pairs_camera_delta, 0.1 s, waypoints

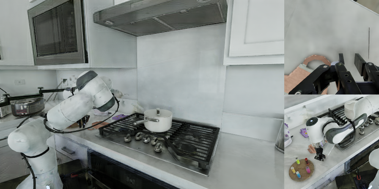R -475 253 1143, 5 99 10, -99 4 14, 23. Camera 465, -1 -99 -17

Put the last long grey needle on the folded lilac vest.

position x=-31 y=-9 z=-10 rotation rx=+3.6 ry=-4.5 rz=+1.7 grip=-1
